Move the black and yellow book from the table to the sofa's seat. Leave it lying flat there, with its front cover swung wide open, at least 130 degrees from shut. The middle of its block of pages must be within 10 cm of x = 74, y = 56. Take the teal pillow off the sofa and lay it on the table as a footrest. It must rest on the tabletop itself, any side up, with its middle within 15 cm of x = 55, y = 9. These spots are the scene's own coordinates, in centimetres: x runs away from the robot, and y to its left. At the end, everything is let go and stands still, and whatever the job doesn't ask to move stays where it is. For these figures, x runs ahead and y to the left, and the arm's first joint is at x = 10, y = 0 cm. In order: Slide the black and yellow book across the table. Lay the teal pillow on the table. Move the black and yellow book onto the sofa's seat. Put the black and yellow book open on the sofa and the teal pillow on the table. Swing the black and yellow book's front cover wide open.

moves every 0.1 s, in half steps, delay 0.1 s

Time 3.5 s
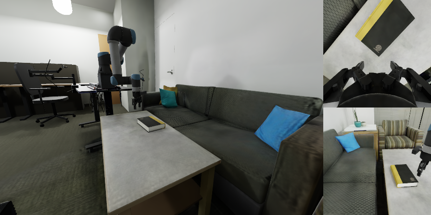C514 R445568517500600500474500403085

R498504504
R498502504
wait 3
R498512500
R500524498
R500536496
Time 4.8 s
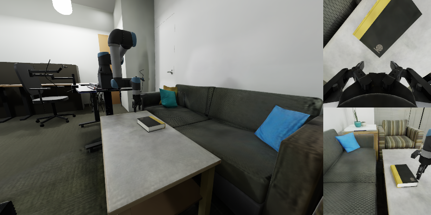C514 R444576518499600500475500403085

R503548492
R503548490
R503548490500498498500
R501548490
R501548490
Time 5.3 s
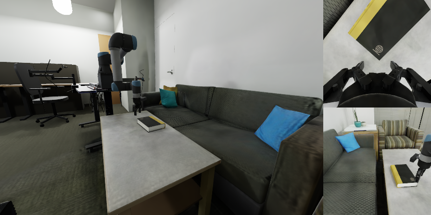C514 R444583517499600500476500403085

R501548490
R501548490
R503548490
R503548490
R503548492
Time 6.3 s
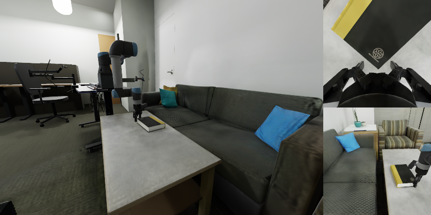C514 R445598515500600500476500403085

R529526491
R531518492
R534510502500504500500
R536506512500508500500
R537502520500512500500
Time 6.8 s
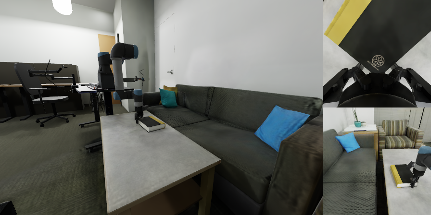C514 R449602515500600500476500403085

R537502526500516500500
R533500524500516500500
R533500526500516500500
R533500528500518500500
R536500530500518500500
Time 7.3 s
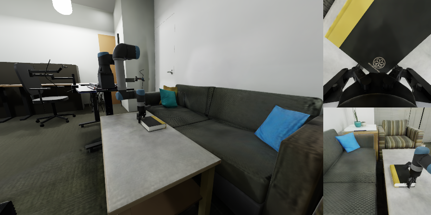C514 R454602518500600500469500405085

R538500532500518500500
R533500528500516500500
R535500526500516500500
R537500524500518500500
R541500523500518500500
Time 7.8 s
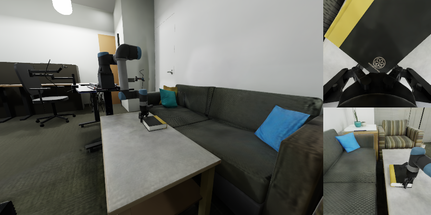C514 R458602522500600500461500408085

R545500523500520500500
R541500519500516498500
R541500519500516498500
R541500519500516498500
R542500519500518500500
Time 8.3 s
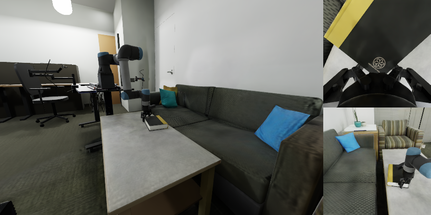C514 R464602526500600500453500412085

R545500521500520500500
R540498518500516500500
R542498515500518500500
R544498511500518500500
R548498511500518500500
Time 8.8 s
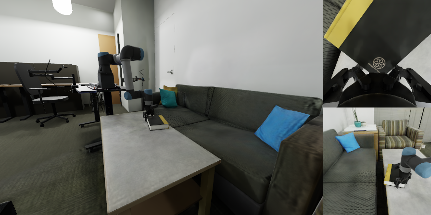C514 R470602529500600500445499417085

R549500508500520500500
R543498507500516498500
R543498507500516498500
R545498507500518498500
R547498507500518498500
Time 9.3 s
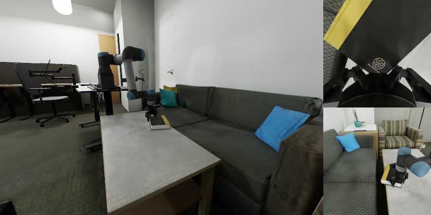C514 R476602530500600500437499422085

R551498506500520500500
R543498505500516500500
R545498503500518500500
R544498499500518500500
R548498496500520500500
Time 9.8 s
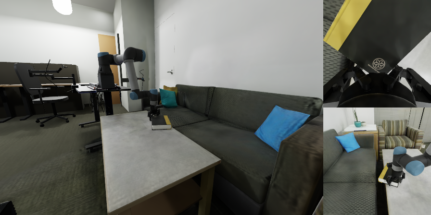C514 R483602532500600500430499428085

R550498494500520498500
R542498495500516498500
R544498495500516498500
R544498495500518498500
R548498494500520500500
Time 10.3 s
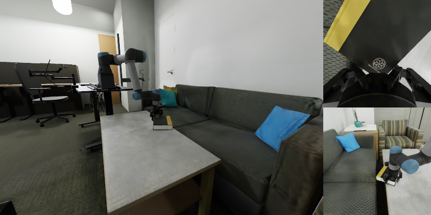C514 R488602531500600500425500434085

R552498494500520500500
R541498493500518500500
R523490505500512500500
R504482516500508500500
R494440519
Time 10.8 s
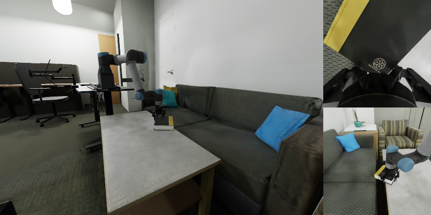C514 R494602531499600500419500442085

R492398519
R497360512
R501336506
R504324502
R504318498
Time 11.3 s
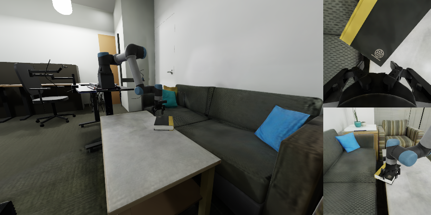C514 R493588534499600500418499443085

R504358498
R504358498
R504354498
R504340498
R504328498
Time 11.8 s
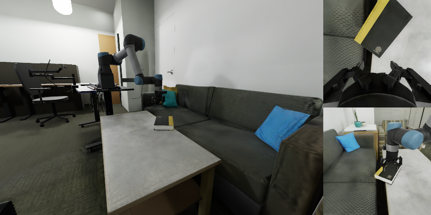C514 R493566534499600500418499443085

R504364498
R504402498
R504440498
R504466498
R504482498
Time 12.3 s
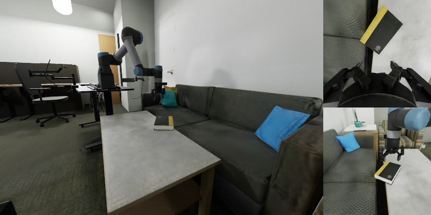C514 R493549534499600500418499443085

R502494498
hold
R500508498
R500510500
R500510500
R500510500
R498508500
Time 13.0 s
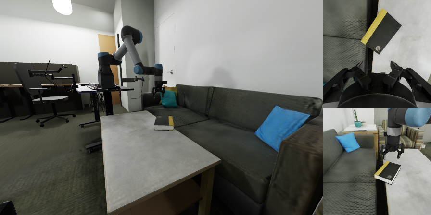C514 R494546534500600500418500443085

R498506500
hold
hold
hold
hold
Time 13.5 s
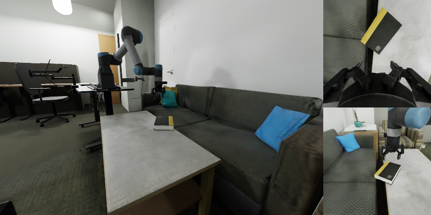C514 R493547534500600500418500443085

hold
R507498507500496500500
R524496535498488502500
R551494577494474505500
R580490634491458507500
R607486693487440512500
R624480753483424514500
R599482714485438512500
